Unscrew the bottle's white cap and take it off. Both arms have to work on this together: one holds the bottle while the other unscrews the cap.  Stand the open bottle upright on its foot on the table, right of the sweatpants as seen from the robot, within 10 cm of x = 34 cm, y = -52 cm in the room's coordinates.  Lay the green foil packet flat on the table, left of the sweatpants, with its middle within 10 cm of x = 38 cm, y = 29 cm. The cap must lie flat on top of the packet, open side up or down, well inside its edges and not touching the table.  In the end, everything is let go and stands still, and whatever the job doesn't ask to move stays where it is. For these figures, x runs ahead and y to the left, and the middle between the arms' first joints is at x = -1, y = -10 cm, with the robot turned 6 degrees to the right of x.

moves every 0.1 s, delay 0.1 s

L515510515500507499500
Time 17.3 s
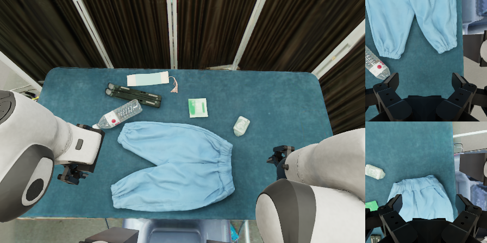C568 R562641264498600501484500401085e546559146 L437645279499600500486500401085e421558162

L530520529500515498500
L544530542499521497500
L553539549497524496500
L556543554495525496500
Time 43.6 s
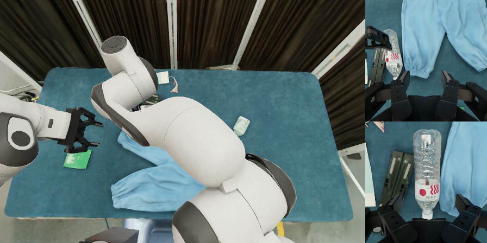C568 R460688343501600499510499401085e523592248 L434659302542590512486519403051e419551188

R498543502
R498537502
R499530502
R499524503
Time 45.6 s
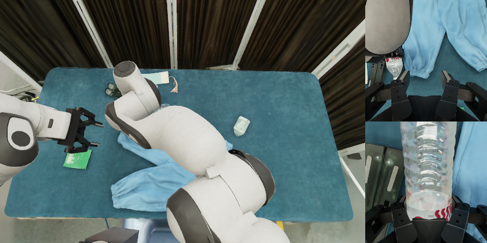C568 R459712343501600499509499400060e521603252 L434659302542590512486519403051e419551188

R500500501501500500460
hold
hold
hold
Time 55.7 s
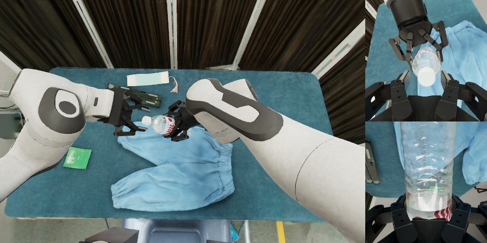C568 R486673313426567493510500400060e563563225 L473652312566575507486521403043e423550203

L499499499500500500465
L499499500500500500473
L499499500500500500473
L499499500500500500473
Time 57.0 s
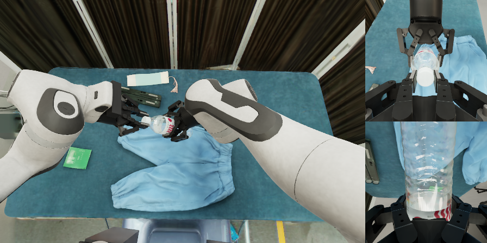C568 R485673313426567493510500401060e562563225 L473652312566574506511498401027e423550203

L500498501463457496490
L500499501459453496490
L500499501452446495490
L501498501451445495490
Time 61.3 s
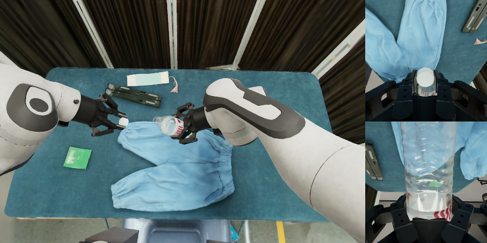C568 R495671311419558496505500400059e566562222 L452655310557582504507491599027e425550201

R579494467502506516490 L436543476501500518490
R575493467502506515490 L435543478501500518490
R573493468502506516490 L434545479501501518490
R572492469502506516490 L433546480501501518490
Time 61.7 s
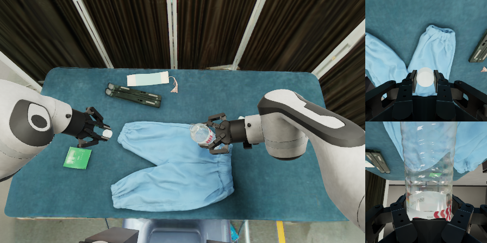C568 R520669303410543503497502400059e572560214 L435668305542591503508494600027e424550202

R572492470502506517490 L434546481500502518490
R572492470502506517490 L434547482500502518490
R572494469502505517490 L435547483500502518490
R572497468502504518490 L436548483500502518490
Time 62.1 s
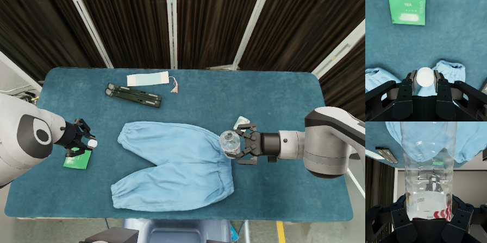C568 R539666296405529511489502401059e578560210 L420681300528596501508496600027e424551206

R572499469502503519490 L437549483500502518490
R573505472502503520490 L443545485500501517490
R574512474503503521490 L449541487500501516490
R572526475503501516490 L461531490500500512490
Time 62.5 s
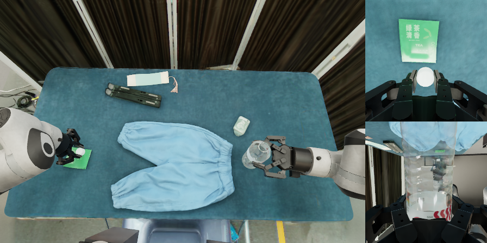C568 R563663286403512520480500402059e590564206 L401697295510599499511500599027e421553218

R570537476502499511490 L470522493501500510490
R559544479502497506490 L480510496502500506490
R550545482502496504490 L486501499502500505490
R536538486502496503490 L490495500503500503490
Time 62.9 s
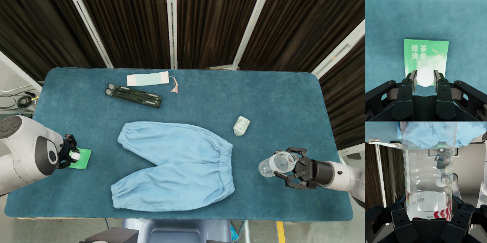C568 R582671280403502524476499403059e605575205 L394706293503600497511502599027e419555225

R527530488502496502490 L491493500503500503490
R516520490502495502490 L492493500503500503490
R509512490502495501490 L492493500503500503490
R505508491502495501490 L494494499
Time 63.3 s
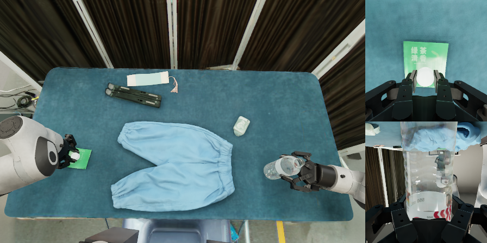C568 R590678279403501524476499403059e612582205 L393706294502600498511502599027e419555226

R504506490501496500490 L497494498
R503506490501496500490 L500495497
R502507490501496500490 L501495496
R502506492501497501490 L502495497
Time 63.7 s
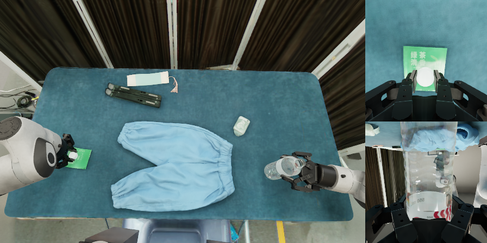C568 R590679278403501522478499403059e612584205 L391705294499600500511501599027e418555225

R502505495 L502496498
R502504497 L501498499
R501502499
hold
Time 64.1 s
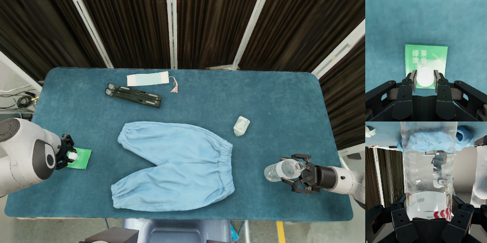C568 R591681276402500520480500402059e613585206 L391704293499600500511500599027e419555223

hold
R500498500
hold
hold
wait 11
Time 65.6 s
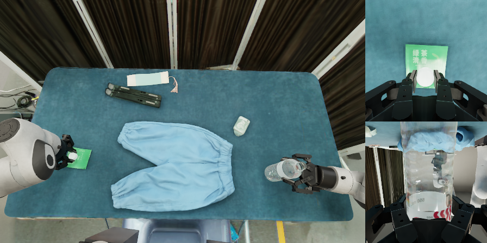C568 R591681277402499520480500402059e614586206 L392704293499600500511500599027e419554223

hold
R498500500
L499500502
L499499502
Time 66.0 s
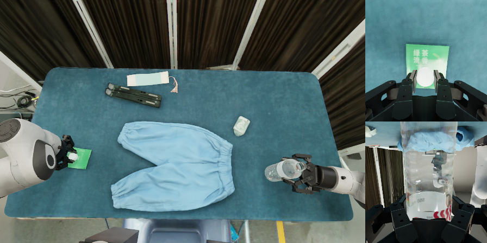C568 R591680276402499520480500402059e614585206 L392705293500600500511500599027e419555224

L499499502
hold
hold
hold
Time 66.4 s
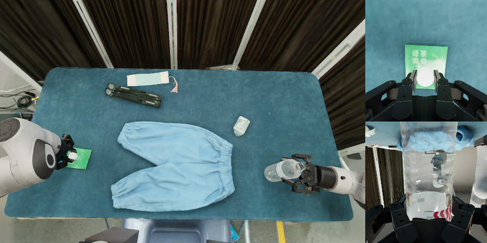C568 R591680276402499520480500402059e614585206 L391704293499600500511500599027e419555224

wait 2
R500505500 L500506500
R500509500 L500511499
R500513500 L500517500
R501516501 L499520501
R501518501 L500519502
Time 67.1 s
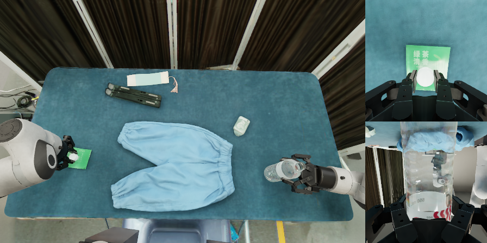C568 R590681276402500520480500402059e614585206 L391707292499600499511501599027e418555226

R501519501 L500517503
R501519501 L501513504
R502519501 L502509505
R502516501 L502505505
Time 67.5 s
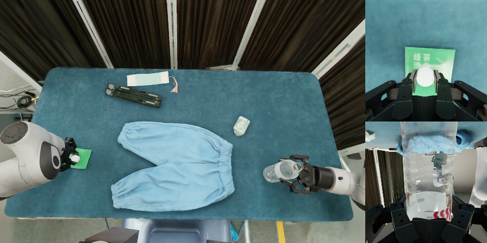C568 R590683276402500520480499402059e614586206 L391712292499600498510502599027e417558231

R503514502 L502502504
R504512502502500500526 L502501504502500499524
R504511502502500500526 L502500503502500499524
R504511502502500500526 L502500503502500499524
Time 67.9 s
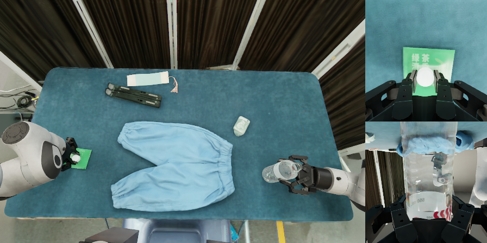C568 R590684276402500520480499402061e615587206 L391713293499600499510501599030e417558232

R504511502501500500521 L501500501501500499518
R504510502501499500508 L501501500500500500505
R504508502
R502505502
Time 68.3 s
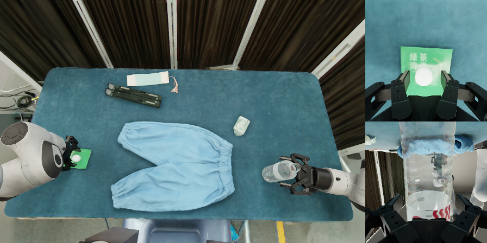C568 R590686276402500521479499402085e615588206 L391712293500600500510500599051e417558232

R501502501
hold
R500497499
R500496498
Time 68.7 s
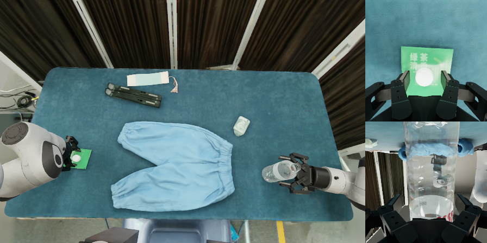C568 R591688277402500520480500402085e616590207 L391713293500600500510500599051e417558232

R500496498
R510494496 L500488500
R521493494 L500477500
R535491492 L500463500
R544490491 L501449499
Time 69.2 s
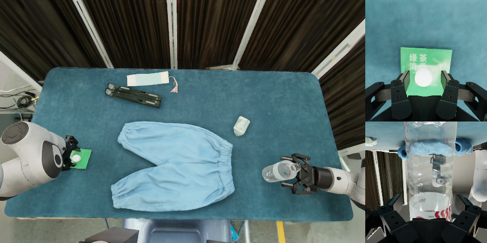C568 R592687276402500519481500402085e616590207 L391712293499600500511500599051e417558232

R547490492 L503442497
R537493495 L503449495
R538480496498501502500 L504441493
R541467495498501503500 L504433491
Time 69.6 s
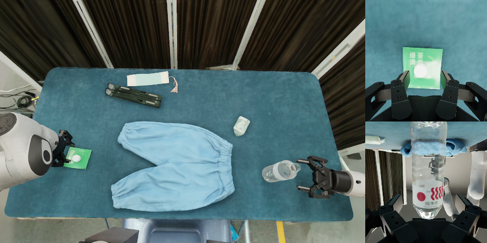C568 R606683273402501519481502402085e618591205 L390700296499600500511500599051e419554221

R532471497498501502500 L504445490
R523480498 L503459491
R510491499 L502476490
R501497500 L502489489
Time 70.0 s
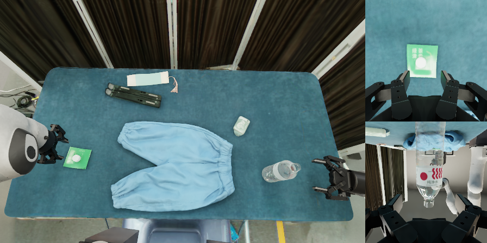C568 R615676272402500520480502402085e619592203 L391686296500600501511499599051e421551209

R498498500 L502496488
R498498500 L502496490
R498498500 L502495493
R498498501 L501495495
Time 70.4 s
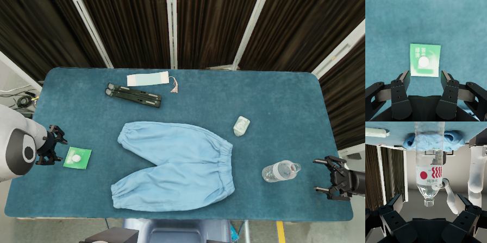C568 R615676271402501520480501402085e619592203 L391686294500600499510501599051e421551207

R498498501 L501495497
R499499500 L501497499
R499499500
hold
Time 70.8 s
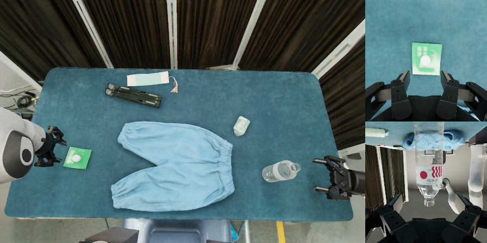C568 R615675272402500519481500402085e619592203 L391684293500600500510500599051e421550204

L499502501
L499502501
L499502501
L499502501
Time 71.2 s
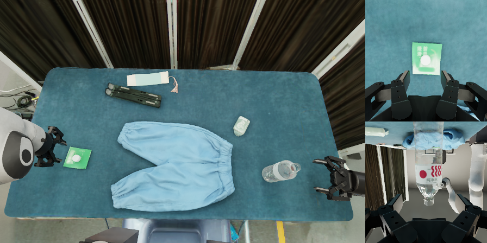C568 R615675271402499520480500402085e619592202 L391684293500600500510500599051e421550204

L499502501
L499502501
L499502501
L499502501
L499502501
L499502501
L499502501
L499502501
L499502501
L499501502
L499501502
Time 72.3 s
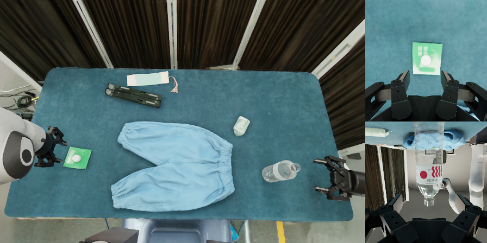C568 R615675271402500520480500402085e619592202 L391685293500600499510501599051e421550204

L499500503
L499499503
L499499503
L499499503
L499499502
hold
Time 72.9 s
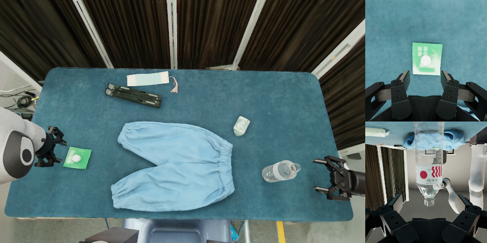C568 R615675271402500520480500402085e619592202 L391685293500600499510501599051e421551205

hold
hold
hold
hold
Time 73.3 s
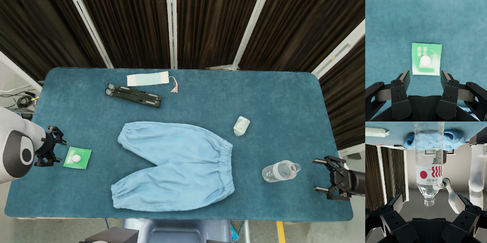C568 R615675272402500520480500402085e619592202 L391684293500600499510501599051e421551205

hold
hold
hold
hold
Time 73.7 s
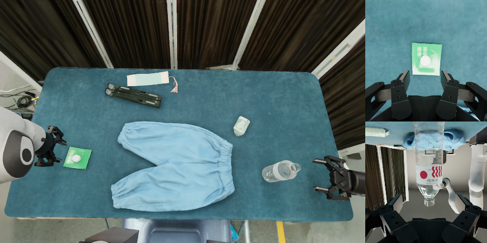C568 R615675272402500520480500402085e619592202 L391685293500600499510501599051e421551205

hold
hold
hold
hold
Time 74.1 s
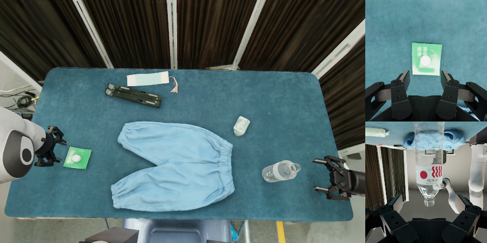C568 R615675272402500520480500402085e619592202 L391685293500600499510501599051e421551205

done
